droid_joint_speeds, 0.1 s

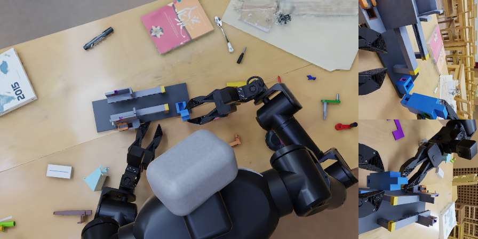R joints 16 -29 5 -114 4 6 72, 298 -87 102, 9 86 -50, 100 -7 5, 34. L joints 31 25 -21 -116 2 10 -10, 315 38 42, 69 -59 -42, -65 -76 0, 28. Camera 96 24 1403, 15 -6 -99, -35 -94 0

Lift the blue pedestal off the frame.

[0.49, -0.31, 0.23, -0.16, -0.09, -0.20, -0.28, 1.00, 0.00, 0.00, 0.00, 0.00, 0.00, 0.00, 0.00, 0.67]
